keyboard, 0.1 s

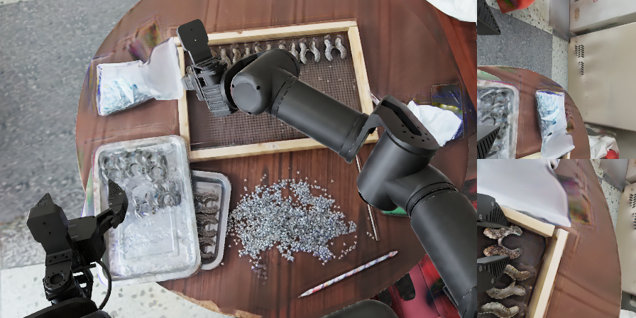R -87 1011 514, -25 83 50, 90 0 44, 38. L -294 892 223, -20 58 79, 97 2 23, 108. Camera 1031, 0 96 30, 100 0 0

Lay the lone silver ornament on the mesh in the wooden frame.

R> r1 x13
